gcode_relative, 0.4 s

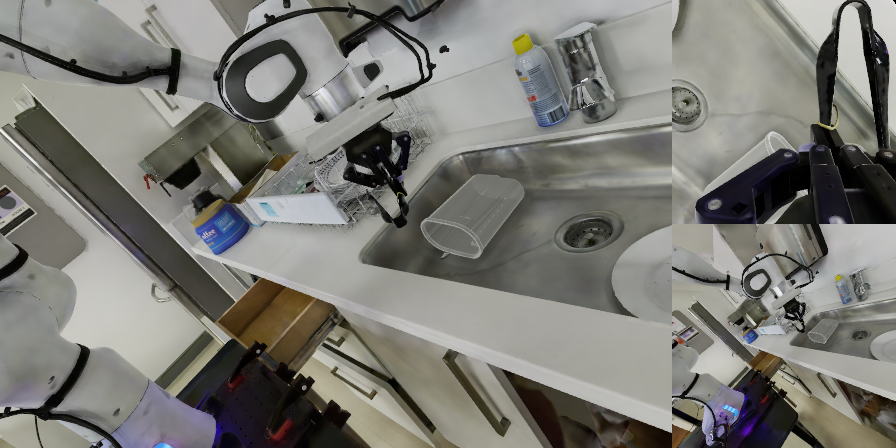R 533 -175 162, 1 -1 -100, -71 71 -2, 6. Camera 164 -696 443, 38 84 -38, 63 -54 -55

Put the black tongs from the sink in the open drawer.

G91 G1 X1.2 Y0.4 Z-1.0 A-0.2 B0.1 C-0.2 S0.4
